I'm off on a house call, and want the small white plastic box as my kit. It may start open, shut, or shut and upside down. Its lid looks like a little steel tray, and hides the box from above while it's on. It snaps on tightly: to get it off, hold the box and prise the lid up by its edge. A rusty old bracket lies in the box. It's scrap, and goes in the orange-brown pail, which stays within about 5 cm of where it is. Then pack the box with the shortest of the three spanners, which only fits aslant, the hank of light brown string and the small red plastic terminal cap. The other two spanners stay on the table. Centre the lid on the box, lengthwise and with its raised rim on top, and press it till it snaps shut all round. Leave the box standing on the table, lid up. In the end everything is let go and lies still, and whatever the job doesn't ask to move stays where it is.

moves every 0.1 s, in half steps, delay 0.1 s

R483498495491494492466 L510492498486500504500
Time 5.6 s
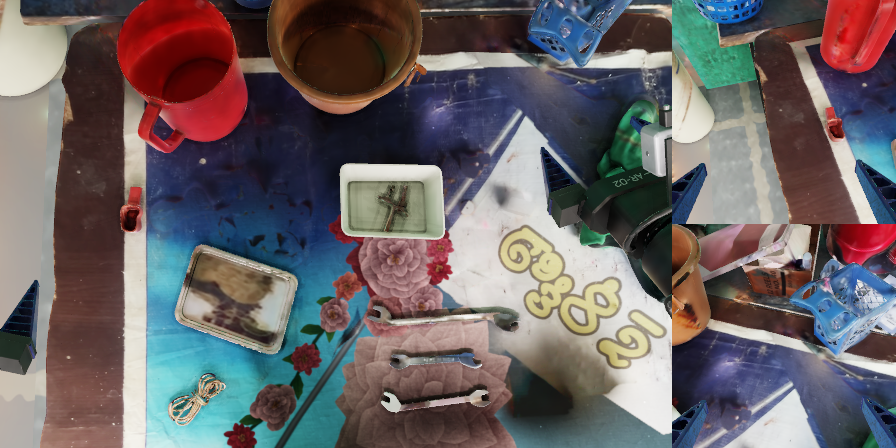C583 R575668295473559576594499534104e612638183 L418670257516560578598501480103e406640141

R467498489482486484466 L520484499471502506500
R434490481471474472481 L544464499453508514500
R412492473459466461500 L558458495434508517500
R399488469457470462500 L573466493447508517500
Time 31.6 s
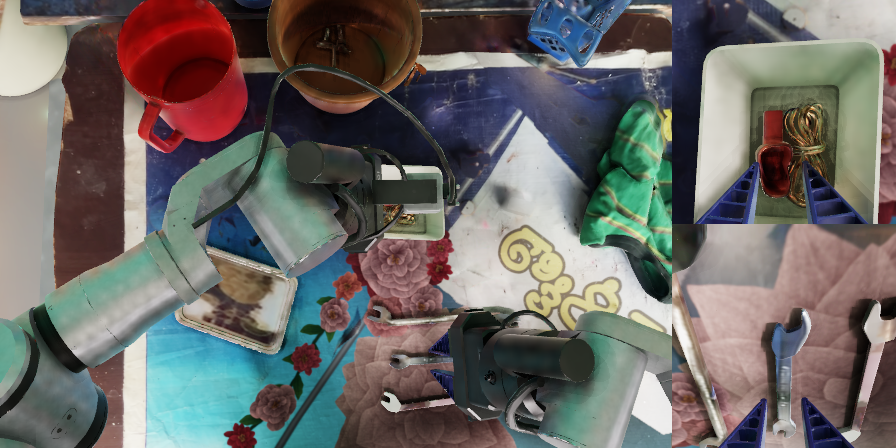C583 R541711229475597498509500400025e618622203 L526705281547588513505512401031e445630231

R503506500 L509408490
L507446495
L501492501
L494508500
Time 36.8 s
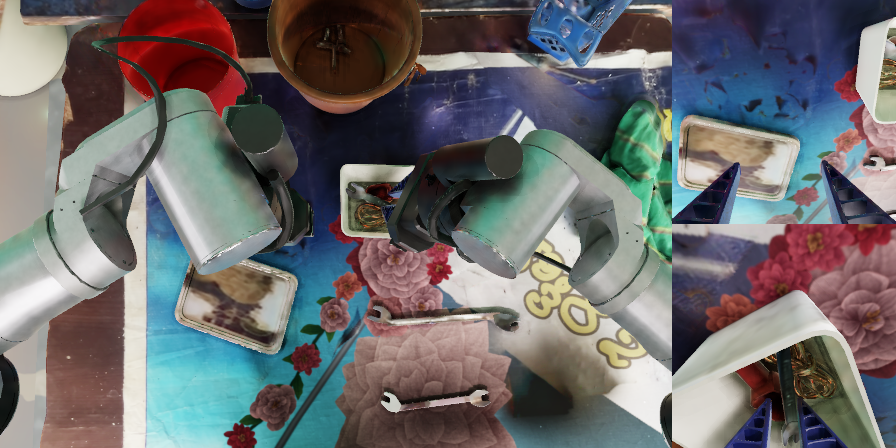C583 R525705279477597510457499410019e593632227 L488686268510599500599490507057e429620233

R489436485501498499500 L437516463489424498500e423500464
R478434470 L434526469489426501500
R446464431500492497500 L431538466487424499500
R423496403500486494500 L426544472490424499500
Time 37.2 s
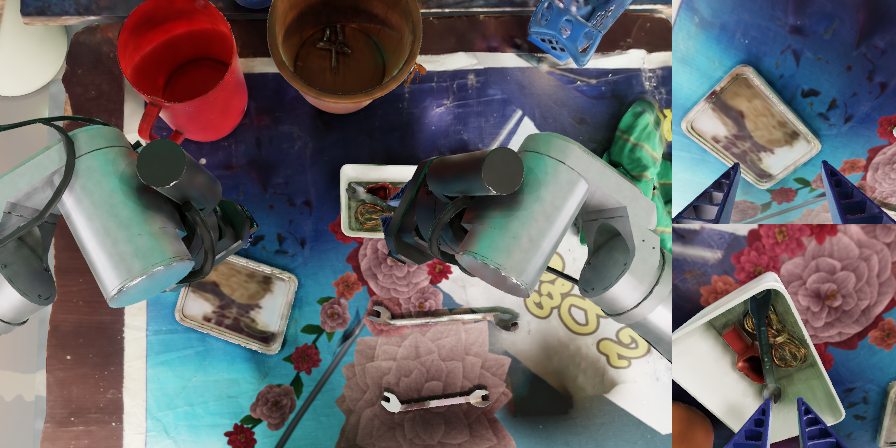C583 R523694274479597510457500410019e594630228 L474690261512599497578492562057e414622225

R413516393498482493500 L426548472489426501500
R423520408498482493500e438538507 L429548472487428499500
R425524413495482493500e434536506 L448536481493450499500
R427524414495486493500 L465522488496470499500
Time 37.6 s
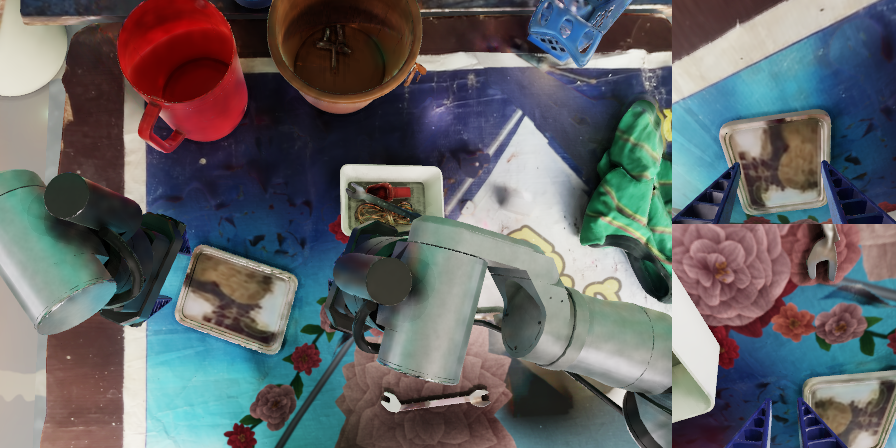C583 R506697254483598506468500405019e584636230 L459699255513599496535499594057e403626213

R448518438498490496500 L487508494499486499500
R468510461500492497500 L494504498
R486504485e485494511
R494500495e496490510
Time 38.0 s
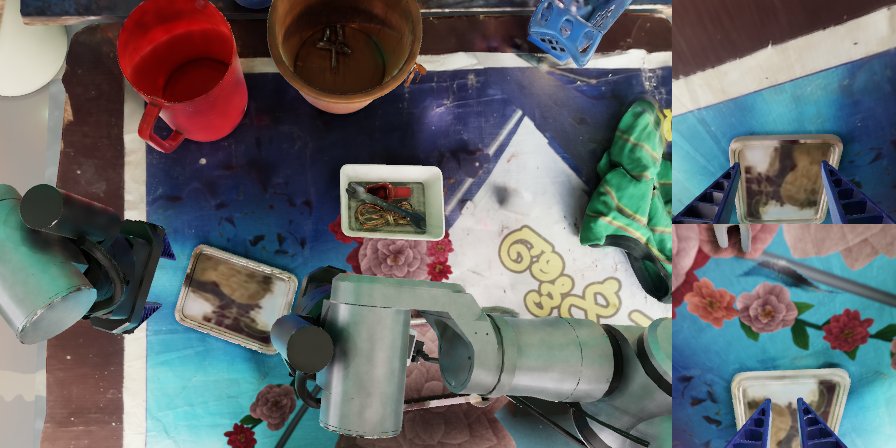C583 R497701243486599504474500403019e575640230 L456701254514599496526500597057e400627210

hold
hold
hold
hold
R501520501499502499539 L503520500
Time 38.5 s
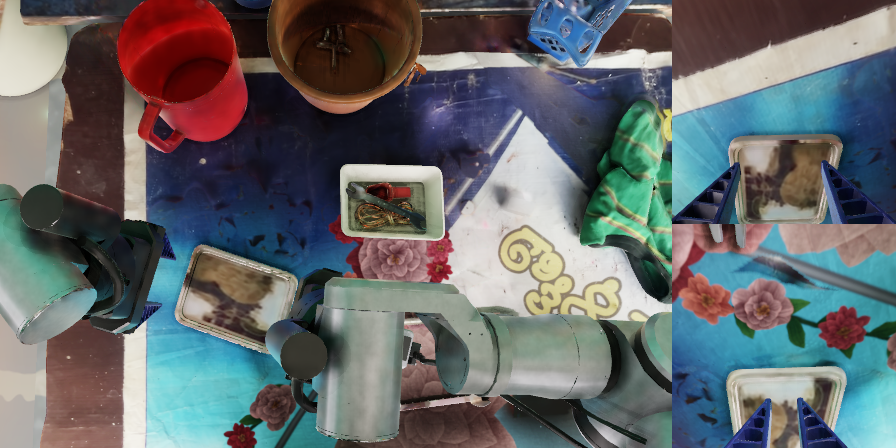C583 R496701243486599504475500403019e574639231 L456701254514599497526500597057e400627210

R501538501499502499539 L506538500
R501546499499500499524 L504546496
R501544496497500500505 L500544497
R503536497 L500536497
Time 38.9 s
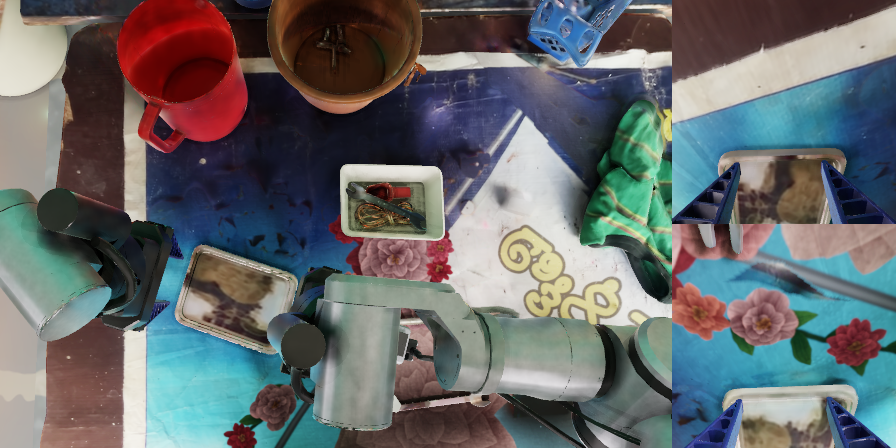C583 R496708243486599503474500404057e574641230 L457708255514599497526499597057e402630209

R501530499 L498530496
R499516499 L499516499
R500506497 L497506497
hold
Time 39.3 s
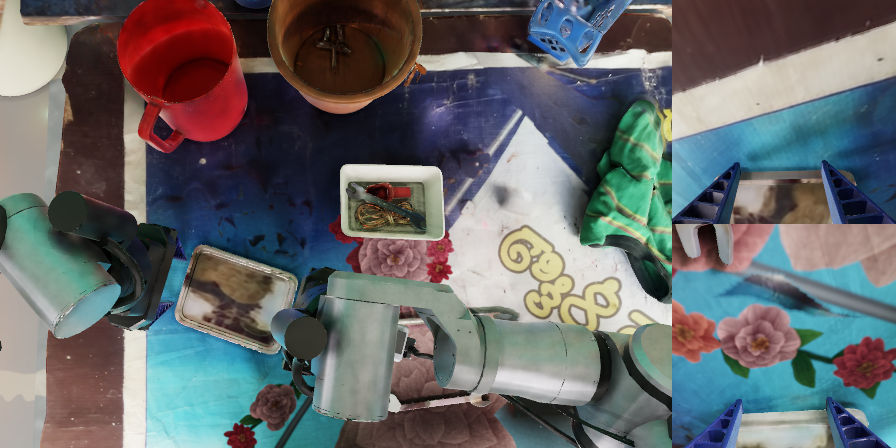C583 R497712243486599503473499404057e574642228 L457712254514599497526499597057e403632209

hold
R492500501503500500500 L505502497499502501500
R483502501 L511504494497504503500
R484500500 L512502495
R492500503 L508500497
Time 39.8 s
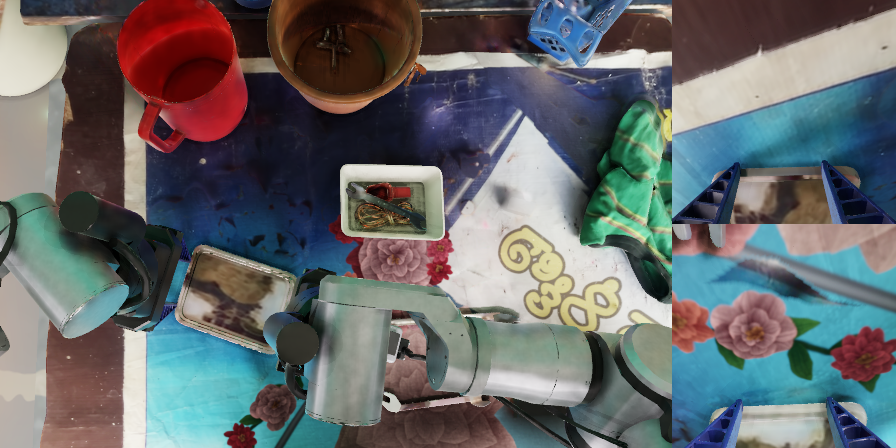C583 R495712243486599504474500404057e573643228 L459713254513599496527500596057e404632210

R492502503 L507502495
R492500503 L508502494
R500500500 L500500500
R500500500 L500500500500500500500
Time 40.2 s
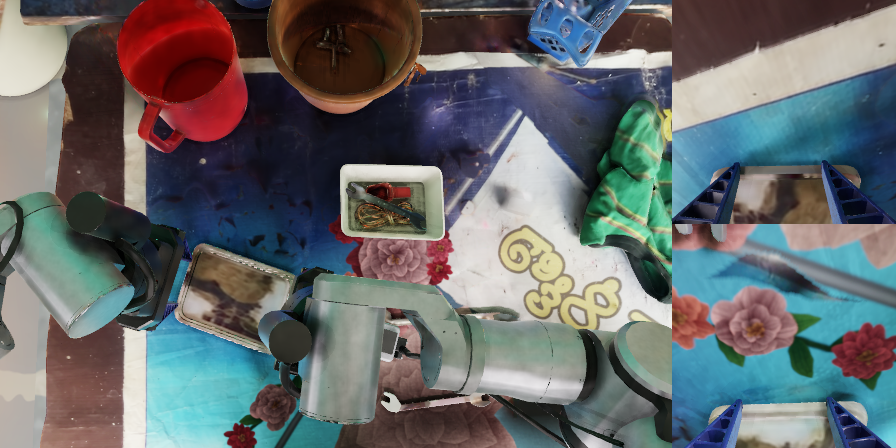C583 R494712243487599504474500404057e572643228 L459713254512599496527500596057e405632210

R510500498
R510500498
Re500500500
hold
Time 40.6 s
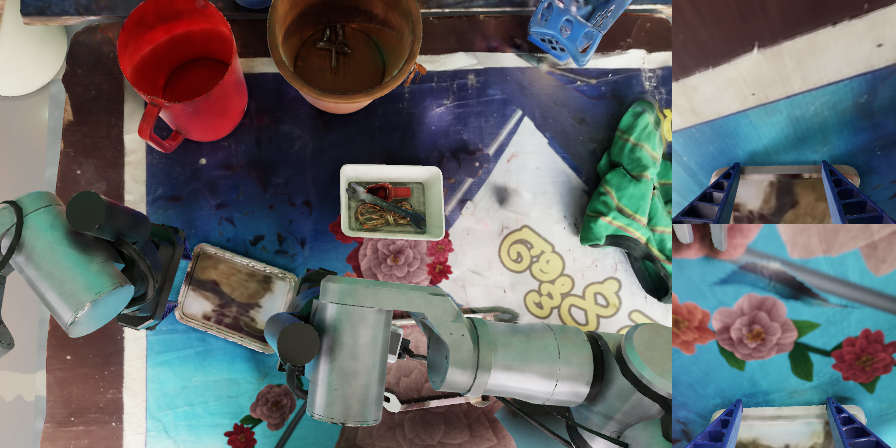C583 R495712243486599504473500404057e573643228 L459713254512599496527500596057e405632210

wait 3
R497500500 L500500497
R496500502 L500500494500500497500
R495500503 L500500497
R495500503 L500500500
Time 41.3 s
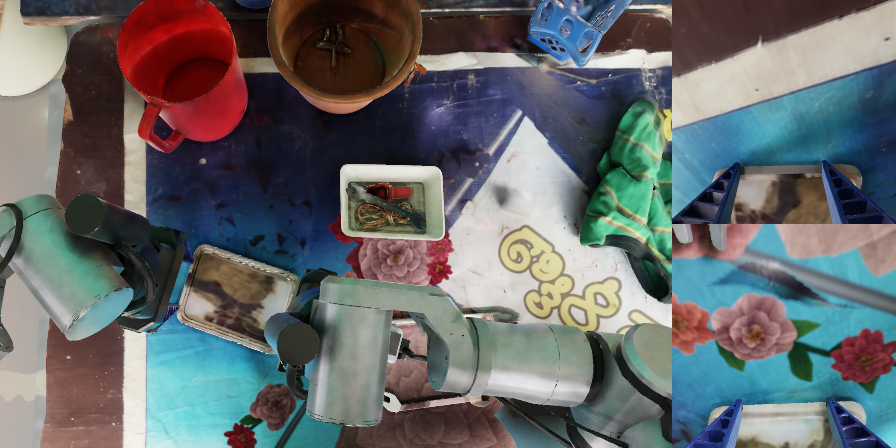C583 R495712243486599504473500404057e573643228 L460713253514599496527500596057e405632210

R495500503 L503500500
R493500502
R493500502 L503500500
R493500502 L504500498
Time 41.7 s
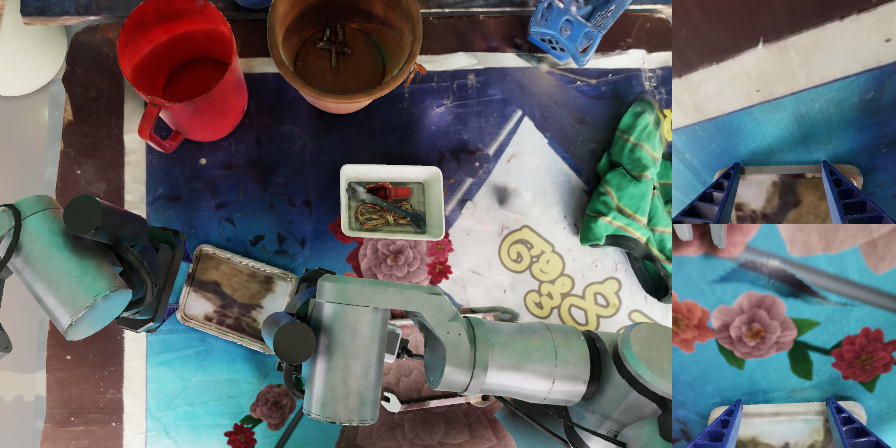C583 R495712243487599504474500404057e573642228 L460713253514599496527500596057e404632210

R496482504500498500500 L507482501
R499466507 L510464501
R517442523500496503500 L528442514501496499500
R535428536500494503500 L545430524501492499500
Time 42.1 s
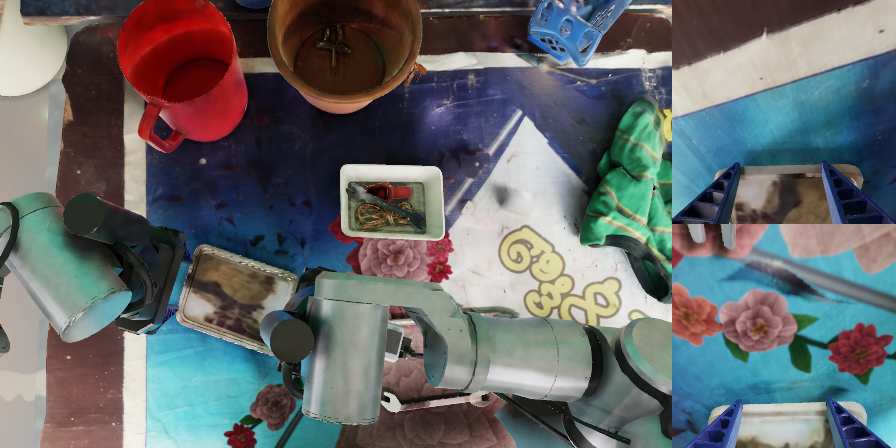C583 R496708243488599502475499403057e573641230 L461708253513599495526501597057e405631211

R544426544503492503500 L554428532501494499500
R544428541503492503500 L556430531501494499500
R555444549501490501500 L566446534501490499500
R563460558503488503500 L573464541501488499500
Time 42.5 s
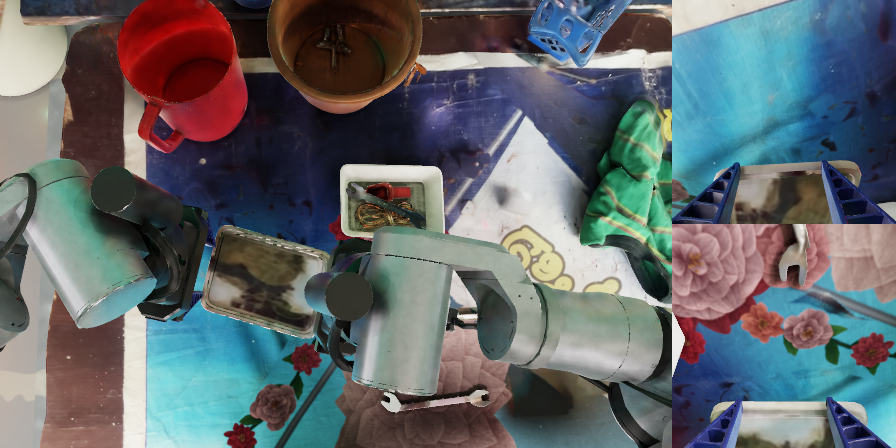C583 R507695251488599501481499402057e583633233 L471695259513599496519501598057e411628219

R572480564502488504500 L582480543501488499500
R575490563500488503500 L586492544500488500500
R579494565499490501500 L589496544500486500500
R578494566500490503500 L588494546501486499500e580480539
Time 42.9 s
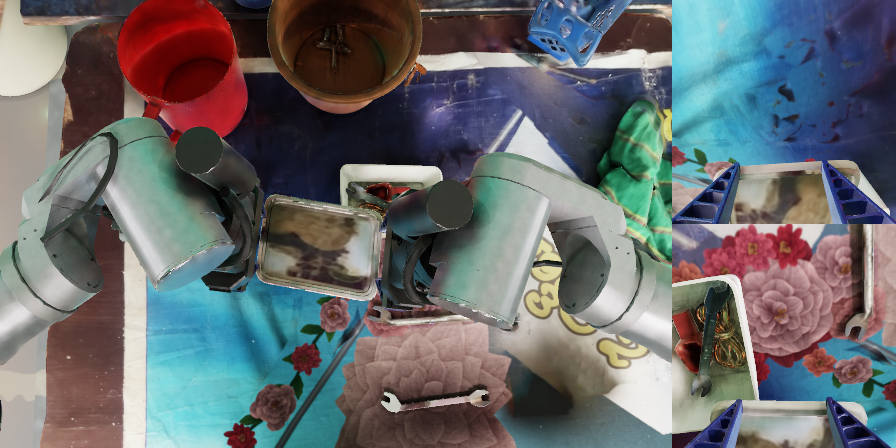C583 R524691264488599500492500400057e593625232 L488692267513599498510501600057e426627228

R579494565500490503500 L589494547501486499500e583476533
R578494563500488503500 L588494546501486499500
R555496549500492503500 L566494534501490499500
R533496535 L544496526500492500500
